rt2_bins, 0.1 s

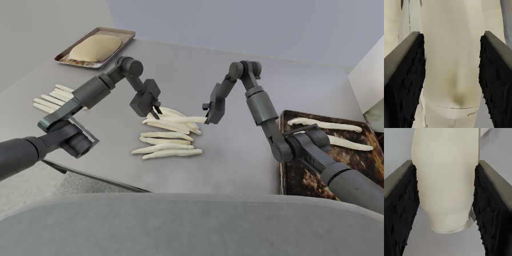R 599 -64 150, 8 25 -96, 99 -12 5, 27. L 637 194 139, 1 -26 -97, -94 31 -10, 26. Base. Camera 63 -2 808, 59 2 -81, 1 -100 -1

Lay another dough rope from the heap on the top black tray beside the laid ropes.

0 128 128 128 128 128 128 189 128 128 128 128 128 128 191 127 124 127
